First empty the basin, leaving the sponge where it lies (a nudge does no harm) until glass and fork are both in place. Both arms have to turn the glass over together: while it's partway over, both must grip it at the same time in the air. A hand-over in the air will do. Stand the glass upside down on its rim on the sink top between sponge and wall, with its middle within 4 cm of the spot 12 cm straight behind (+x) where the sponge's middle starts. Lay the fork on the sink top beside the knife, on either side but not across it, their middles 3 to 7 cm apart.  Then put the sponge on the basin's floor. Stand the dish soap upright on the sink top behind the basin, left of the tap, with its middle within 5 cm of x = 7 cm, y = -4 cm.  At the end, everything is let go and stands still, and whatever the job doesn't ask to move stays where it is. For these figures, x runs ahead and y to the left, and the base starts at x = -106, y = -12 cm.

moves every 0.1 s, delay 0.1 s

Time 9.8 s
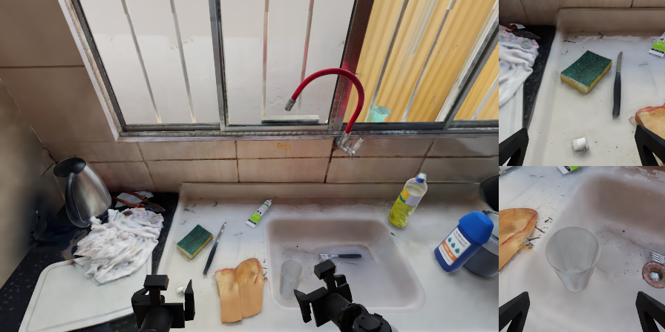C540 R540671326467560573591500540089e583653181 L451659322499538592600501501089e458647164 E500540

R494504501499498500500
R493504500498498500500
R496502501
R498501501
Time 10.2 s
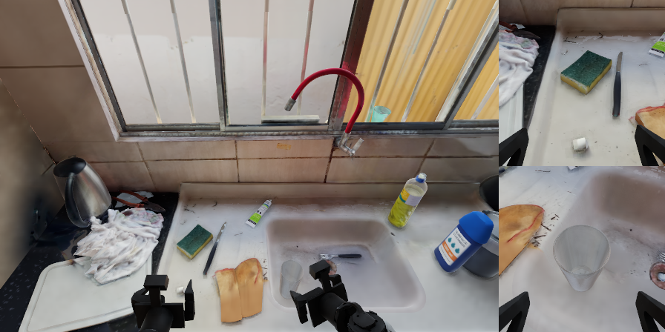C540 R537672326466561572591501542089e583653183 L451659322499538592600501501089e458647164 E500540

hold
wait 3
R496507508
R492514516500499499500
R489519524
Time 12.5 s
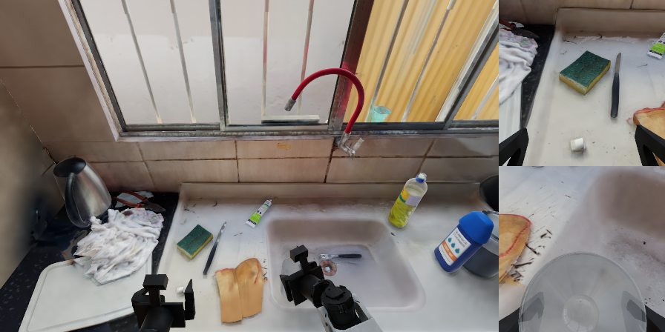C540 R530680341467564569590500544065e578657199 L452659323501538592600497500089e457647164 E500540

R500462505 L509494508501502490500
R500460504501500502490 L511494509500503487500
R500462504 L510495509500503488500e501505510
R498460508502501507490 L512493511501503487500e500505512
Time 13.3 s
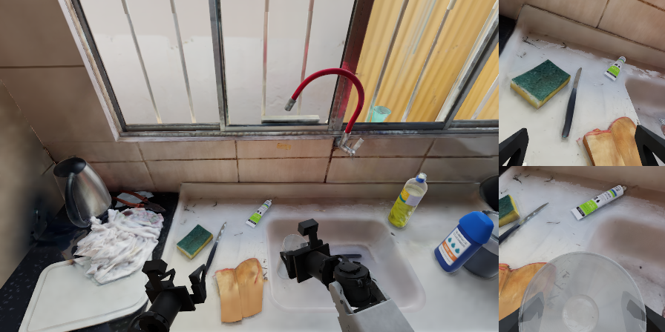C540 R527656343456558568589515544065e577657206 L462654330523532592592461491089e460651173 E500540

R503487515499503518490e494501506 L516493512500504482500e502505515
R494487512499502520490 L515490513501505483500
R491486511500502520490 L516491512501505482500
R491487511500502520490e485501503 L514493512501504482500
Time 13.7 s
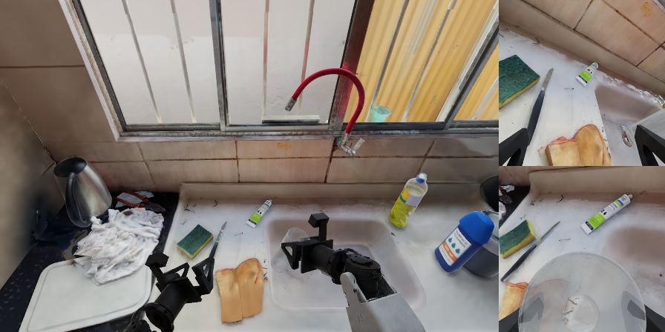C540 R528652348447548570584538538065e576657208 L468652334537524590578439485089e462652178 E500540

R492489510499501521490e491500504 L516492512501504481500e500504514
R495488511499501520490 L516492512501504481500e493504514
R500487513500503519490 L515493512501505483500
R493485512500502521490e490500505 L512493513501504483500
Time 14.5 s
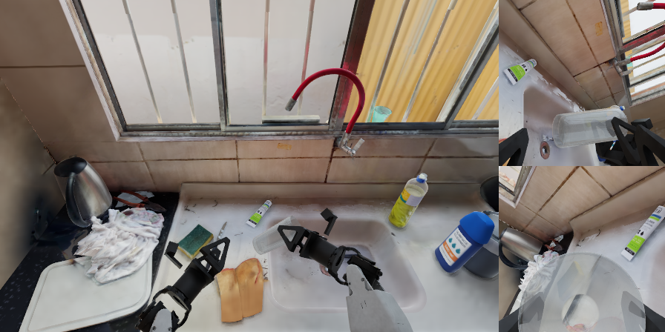C540 R527648356433519572555578531065e567658210 L483646343555498583532408476089e464655189 E500540

R490483510500501522490e501500507 L515491514501504482500e496503516
R493485510500501519490 L517490513501504482500e491503514
R502491509500502511490 L511495507500503490500
R501489509500502513490e505500506 L501497507500501493500
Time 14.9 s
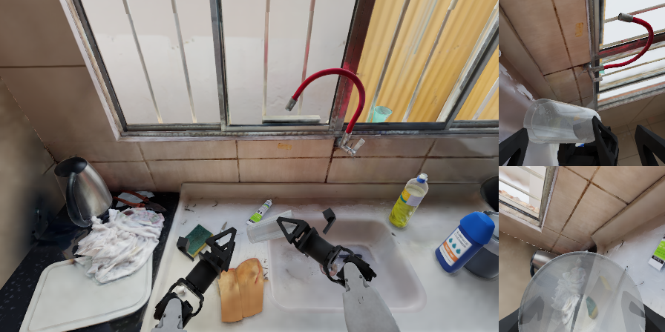C540 R525646360432505573536589528065e565657212 L489643347558484580508404475089e464656194 E500540

R493484508501501518490e506500507 L506495507501502491500e492501508
R495487507501500512490 L506496506501502494500e486501507
R502490508501501509490 L504499503
R501488508501501512490e502500506 L495499501
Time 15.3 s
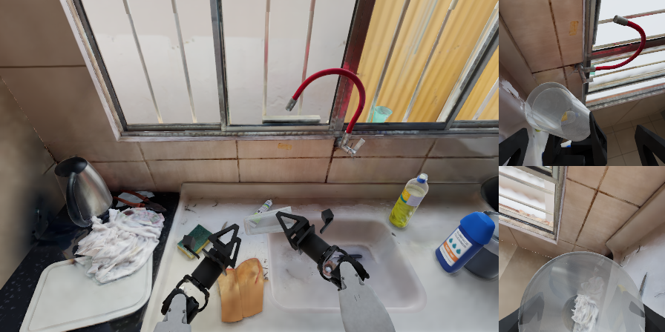C540 R522643362433495574522594526065e565657214 L492642348558479579500403475089e462657197 E500540

R499487507501501513490e504500506 L497498501
R497489505501500509490 Le492500500
R500489506501501509490 Le490500500
R500488507501502512490
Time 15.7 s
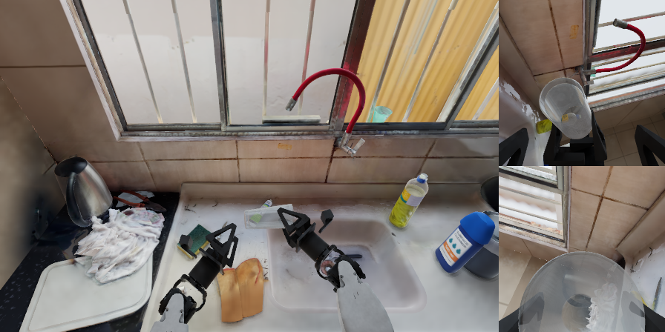C540 R522642364435487575509596525065e565657215 L490642349558480579500403475089e460657197 E500540

R498487505501501510490e502500505
R497489502501500505490e509500504
R499491501
R507493503
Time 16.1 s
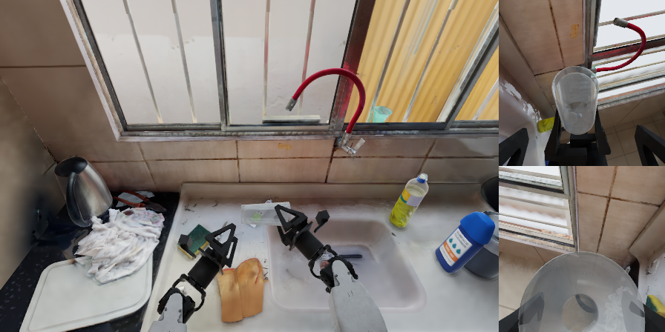C540 R519641365437482575501597524065e564657216 L490642349558480579501403475089e458657197 E500540

R504492502
R501492501
R500492501
R501495500
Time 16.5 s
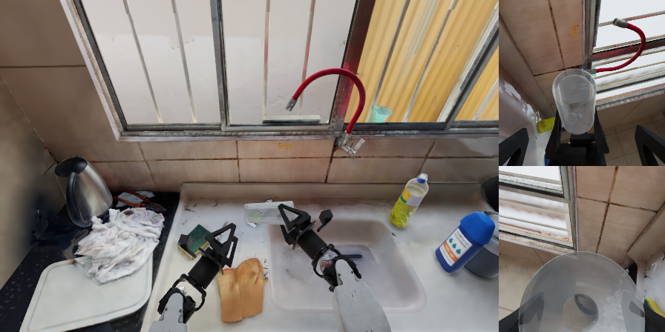C540 R521640365437482576501597525065e565657216 L490642349558480579501403474089e458657197 E500540

R501497500
hold
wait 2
L507499508
L515498516500500499500
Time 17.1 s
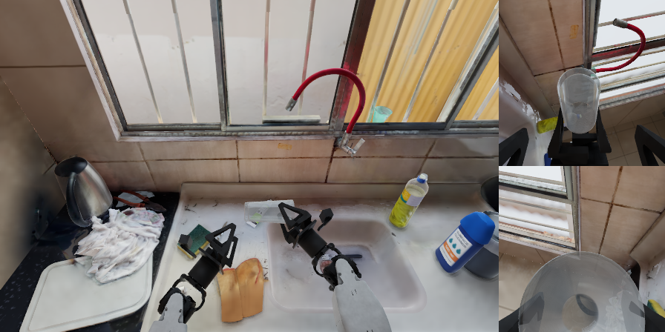C540 R521639365437481576501597525065e565657216 L490642349558479579501403474089e459657198 E500540

L521494524
Re510500501 L523492528
Re512500501 L522491527
L518491526e502501527
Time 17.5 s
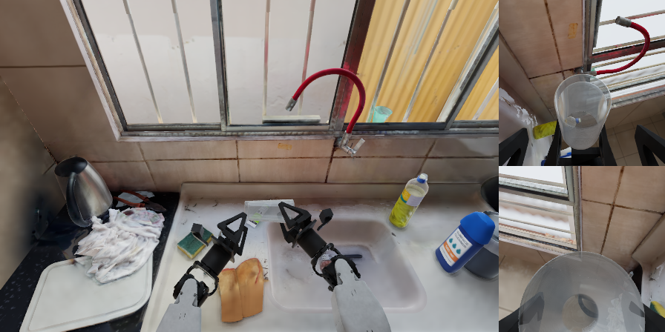C540 R520638365437480575500597526065e566657216 L499639359558478579500404474089e462657207 E500540

R502501501 L513494522e497500522
L511496518
L502499510500499500460
L500501504500499500460
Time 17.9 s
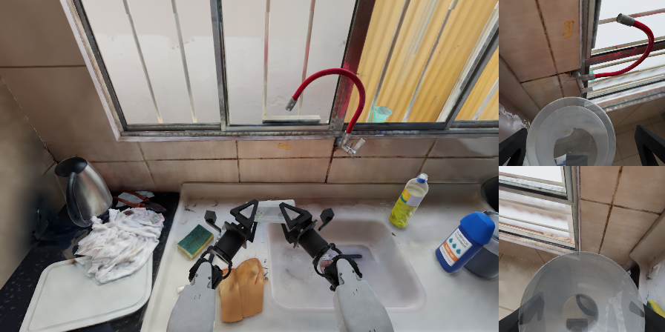C540 R521639366438481576501597525065e568657217 L505636366558477579499404473074e464657214 E500540

L499501500500500500460
L499500499500500500460
L499500499500500500460
L500500499500500500460
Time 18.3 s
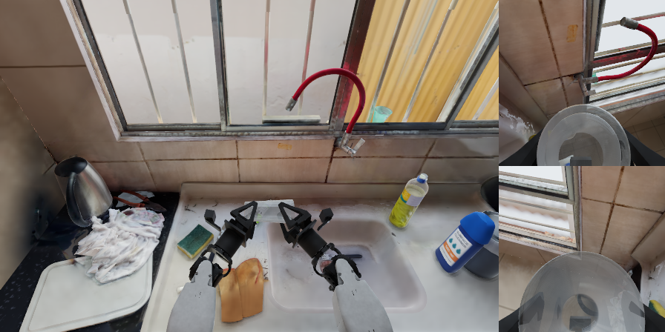C540 R521638365438480575500597526065e568657217 L504638367557479579500403474056e464657215 E500540

hold
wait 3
R501500500500500500526
R501500500500500500526
R500500500500500500522
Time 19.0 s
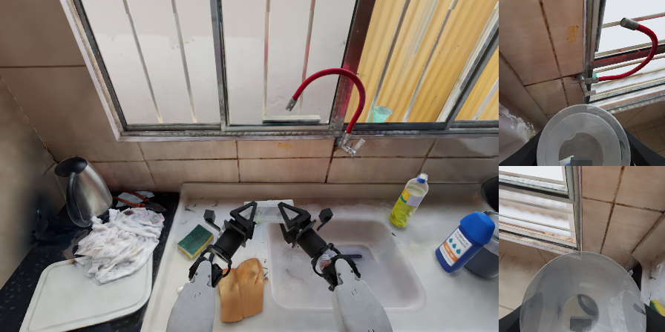C540 R521638366438480576500597526076e568657217 L504638366557479580501403475056e464657215 E500540

R499502499500499499505 L500497500
R500504499 L500496501
R500503499 L500496501
R500502499 L500496501
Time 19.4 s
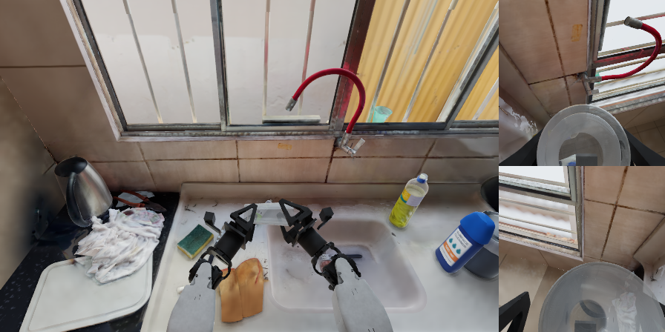C540 R521637366438479576500596526089e568657217 L504639366557480580501403475056e464657214 E500540

R509503493 L489497501
R519505488 L478499500
R529507483 L469500503500500503490e475500502
R532510481 L464503505500500507490e470499504
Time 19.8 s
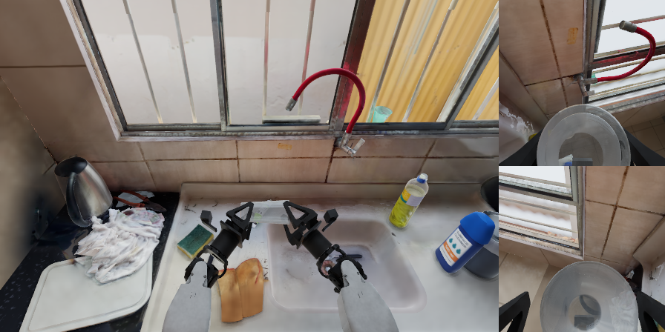C540 R525638363438479575500596527089e571657215 L500638366557479579499403475056e461657215 E500540

R532511483502497496500 L467505510499499513490
R532512487503494492500 L472503515499499517490
R530513496505491487500 L481501516500500519490
R527512503507490485500 L483499516501500520490
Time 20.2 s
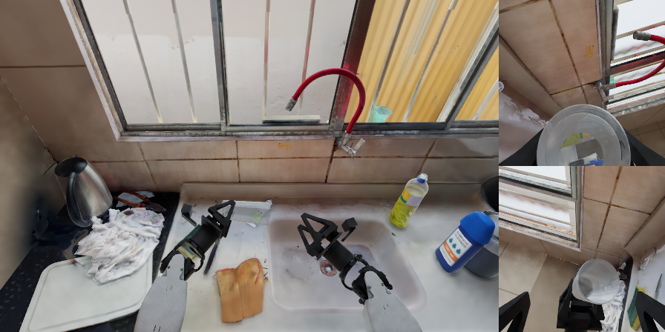C540 R539642356430481569506595532089e585656212 L486640371560493580521405476056e449656219 E500540

R523512507507489484500 L485502516500499520490
R520510507507489484500e559481528 L485502515499499519490
R520510507507489484500e559477528 L485501515499499519490
R522511506508488483500e557474530 L483500516500499520490
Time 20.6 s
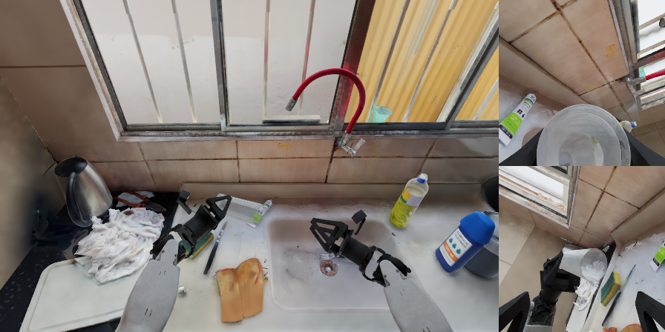C540 R544646357417490555518589542089e605650220 L482642377559510580546414477056e439654226 E500540

R526511509509488481500e552472532 L483500516500499520490
R527509510509488482500e547471533 L482501516500499519490
R526507510508489483500 L482502516500499519490
R523506509508489484500 L482502516500499520490
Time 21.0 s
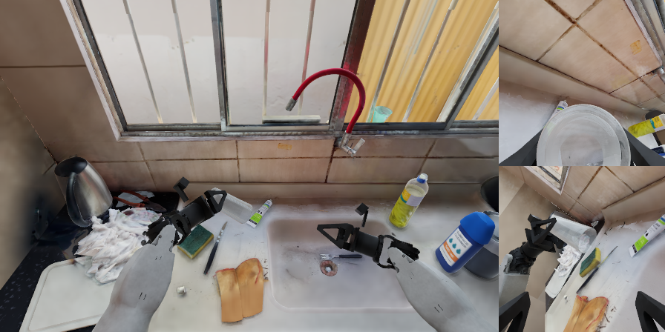C540 R551651359409503541527579555089e620642230 L477642382555524580565427477056e432651233 E500540

R520506508508489484500 L481501517500499520490
R520507509508490484500 L480500517500498520490
R520504509508490485500 L480501517500498520490
R519505508508490485500 L480500517500498519490e473481521
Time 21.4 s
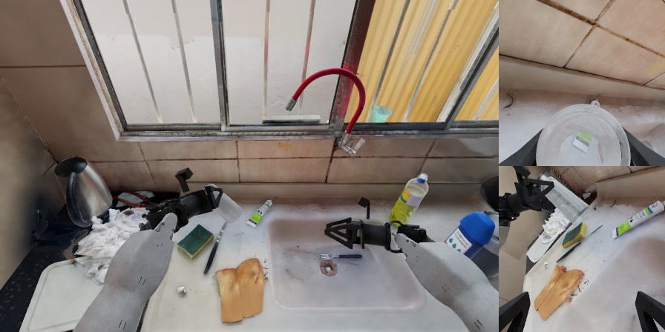C540 R557655360406520526533566568089e630632240 L472644387546539580582448478056e424646240 E500540

R521504509508490485500 L479500518500498520490e472479522
R520504509508489485500 L475498519501498520490
R519504509508489485500 L472497521501497520490
R519503509508490486500 L476498520500497520490
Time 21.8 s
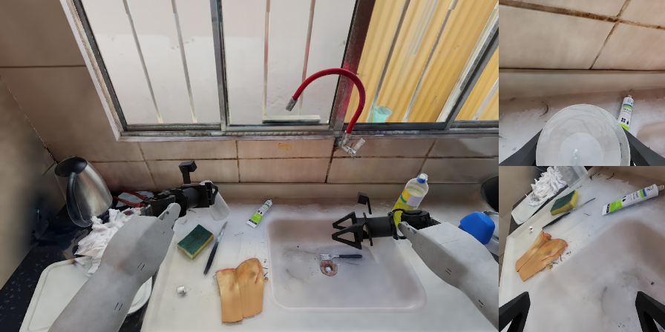C540 R563660361409538514533551580089e636624249 L466646393534551579593471478056e415640248 E500540

R519504509508489486500 L479501520500498520490e481478523
R519505508508489485500 L478504521501498520490e481477523
R518504509508490485500 L477507518502498513490
R519503508508489486500 L479508516502497507490
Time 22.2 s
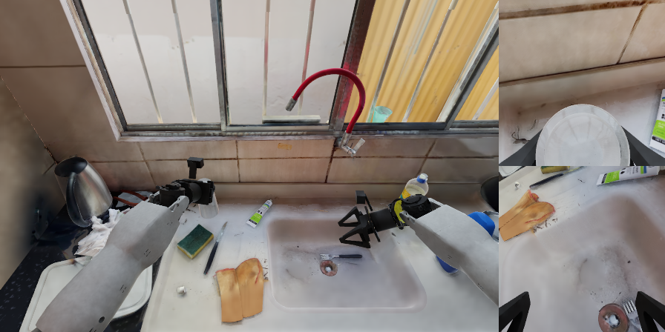C540 R571664363419558504527533590089e638617257 L460649399520559578597497477056e410633256 E500540

R519505508508489486500 L489506509501497503490
R519506508508489486500 L496503503
R519506507508489486500 L497500501e492493502
R519506508508489486500 L496499502e490492503
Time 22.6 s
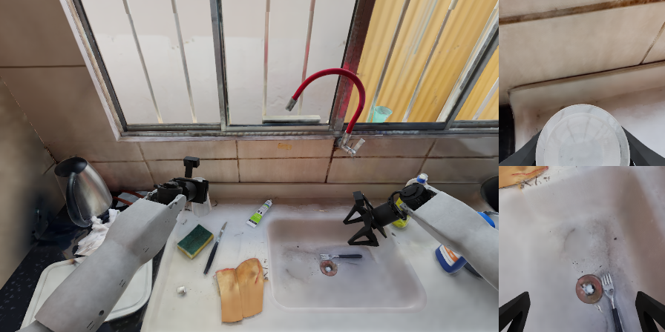C540 R577667365431572499518519596089e639612261 L458651401518559579598499479056e409631258 E500540

R520508508508489486500 L495497503
R521509508508489485500 L487494505502498502490
R522516507506490487500 L492497503
R521521507506491489500 L500502500
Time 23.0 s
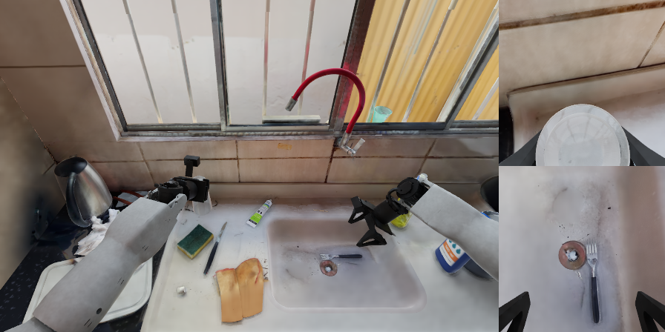C540 R585672367448585497504506600089e640608265 L457650402517558579598499479056e407630258 E500540

R514515506503496493500 L502503500
R507515503501498497500 Le491492503
R505518502501498498500 Le490491503
R505520502 L496495502
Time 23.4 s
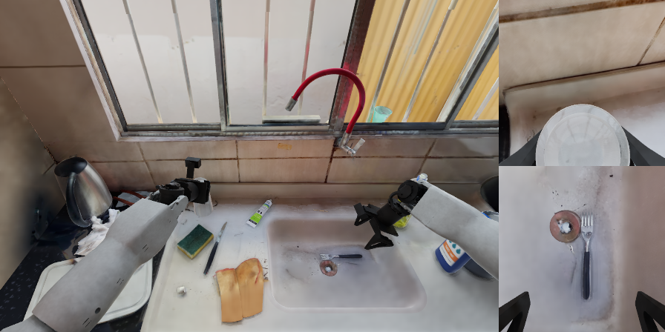C540 R594680369457590498498501600089e639608266 L459652401518559579598499478056e406629259 E500540

R502515501 L496496501
R501512502 L502502499
R501511501 L504504498
R501511500 L501502499e493493502
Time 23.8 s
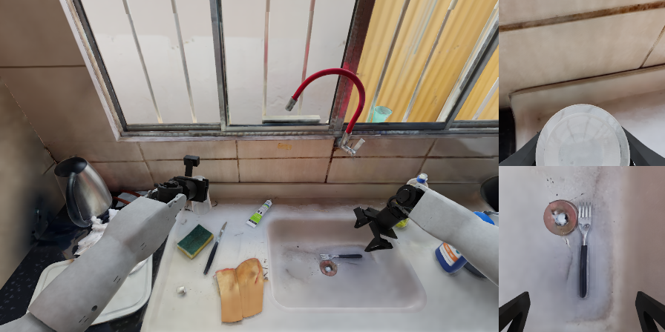C540 R595684370457590498498501600089e637609267 L458651402517558579598500479056e405628259 E500540

R500510499 L499499500e492492502
R500510499 L496497502
R500510500 L498497502
R500510500 L502501499
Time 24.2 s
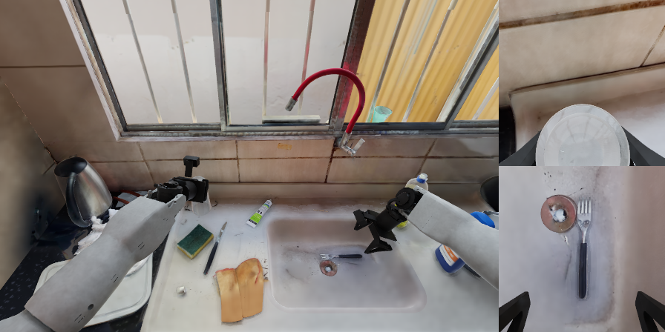C540 R595687370457590498498501600089e636610268 L457650402517558579598500479056e403626260 E500540

R499506499 L502503498
R498503499 L502503499
R499502499
R499502499
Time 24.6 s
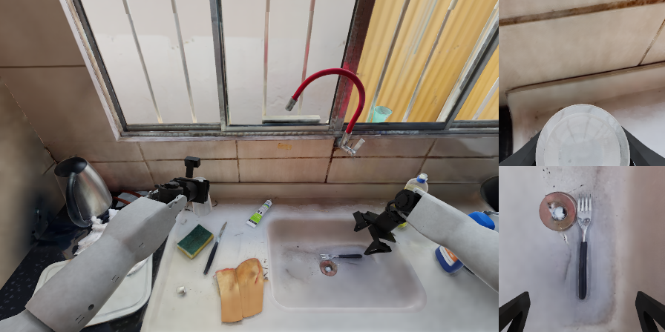C540 R595688370457590498498501600089e635610268 L458651401517559579598500479056e403626260 E500540

hold
hold
hold
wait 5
R498511500501500499460 L501509499
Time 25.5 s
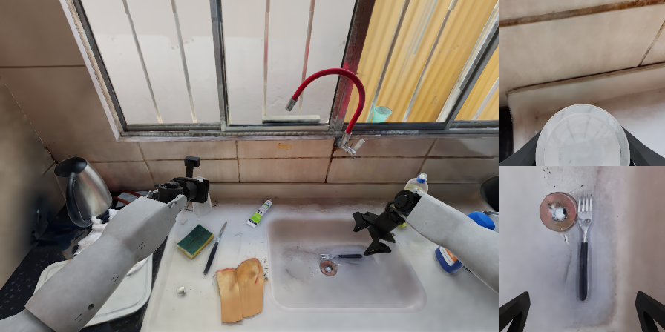C540 R595689370457590498498501600089e635611268 L458651402517558579598500479056e403626260 E500540

R496522500501500499460 L501518499501500500490
R493533497500501500462 L502521498
R491537497499501500482 L501520497
R490534497 L503517497
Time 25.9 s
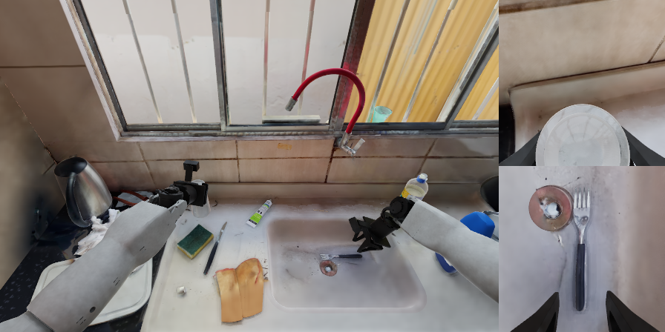C540 R594698370458591500499499600037e632613269 L456656402515558580598501480056e403626259 E500540

R488529499 L502512499
R489520501 L502507499
R492514501 L503505498
R495510501 L504503498500501499535
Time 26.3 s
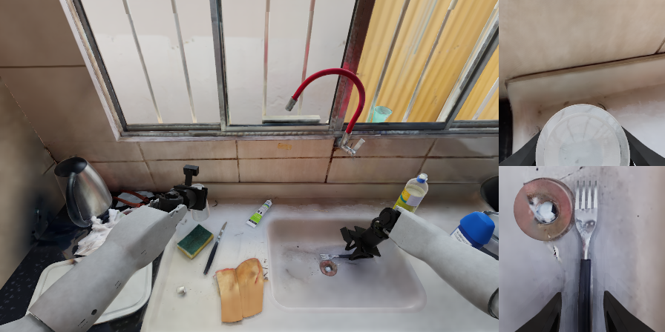C540 R589709370458591499499500600035e625618271 L455660402515558580598501481056e403627258 E500540

R496510500 L503502499500500499535
R498507500 L503503499500500500530
R499503499 L503506497499501500510
R500500500500501500464 L502505497
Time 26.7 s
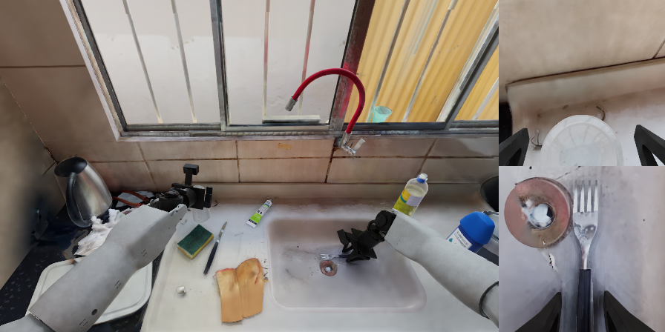C540 R588711370458591499499500600035e623619271 L456658402516556581598501481089e403627258 E500540

R501500501500501500464 L501503498
R502500501501501500480 L500502499
R501500501501500500487 L500502499
R501501500500500500487
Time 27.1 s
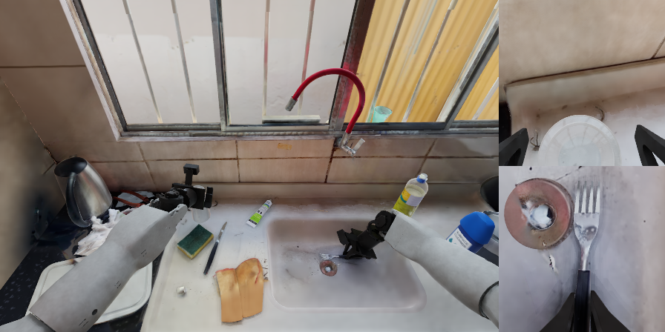C540 R588711370458591499499500600013e623619271 L456658402516556581598501480089e403627258 E500540

R500500500500501500487
L498494491
L496487482
L496483474
L488482472
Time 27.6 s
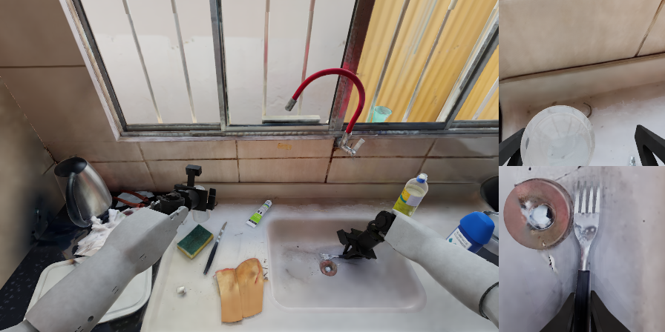C540 R588711370458591500499500600013e623619271 L459654396519556581598499478089e400627254 E500540

R500491500 L487485470499501502500
R500482500 L490489467497503502500
R497470501 L489499467495506503500
R501463501 L487506468494509504500
